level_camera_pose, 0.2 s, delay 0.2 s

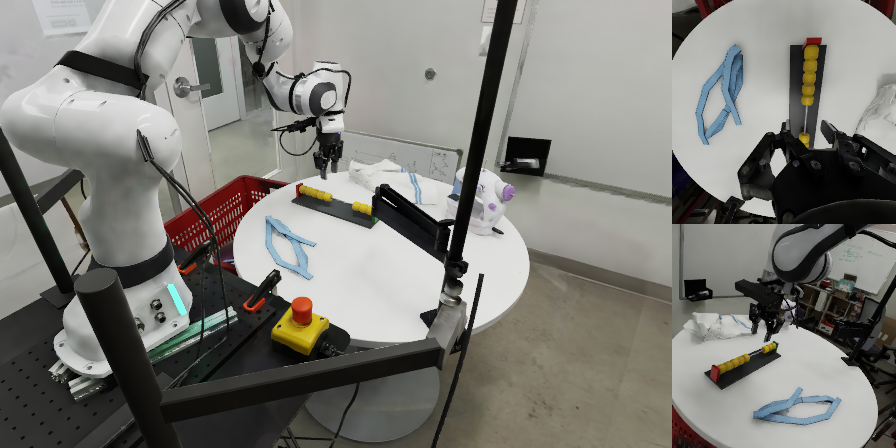R -19 541 1147, 1 100 2, 55 -2 84, 56. Camera 687, 0 54 84, 100 0 0
R495635537501600502555498584056

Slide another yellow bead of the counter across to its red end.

R517652529501600502554498584056
